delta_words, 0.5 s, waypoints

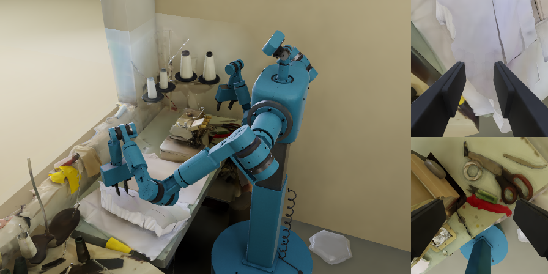R 107 1154 1983, -23 96 14, 88 15 45, 72. L -365 1176 1302, 1 100 0, 82 -1 57, 30. Camera 1332, 0 56 83, 100 0 0

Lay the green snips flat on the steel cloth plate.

R right 0 L up 31 tipaway 0 open 1
